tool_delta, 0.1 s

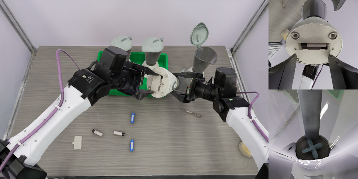R 152 617 389, -71 41 57, -20 66 -73, 62. L 62 551 349, 66 62 42, 20 -69 70, 56. Camera 850, 0 86 50, 100 -1 0

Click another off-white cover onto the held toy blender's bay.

R500500500500500500460 L499502510501501499459
